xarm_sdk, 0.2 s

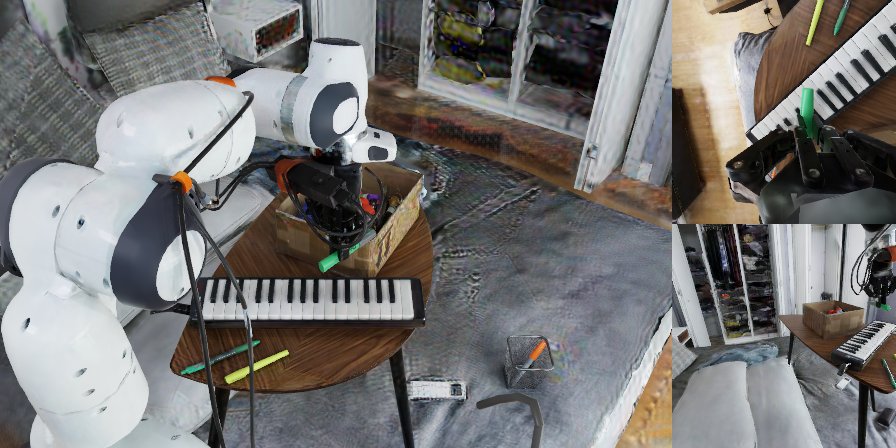R 475 -46 151, -17 -10 -98, 27 95 -15, 14. Camera -334 -449 980, 68 34 -65, 45 -89 0
arm.set_servo_cartesian([475.2, -46.5, 151.0, -171.5, -7.6, 163.1])
arm.set_gripper_position(140)

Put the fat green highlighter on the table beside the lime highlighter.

arm.set_servo_cartesian([422.1, -48.9, 137.1, -174.6, -4.9, 157.3])
arm.set_gripper_position(1)
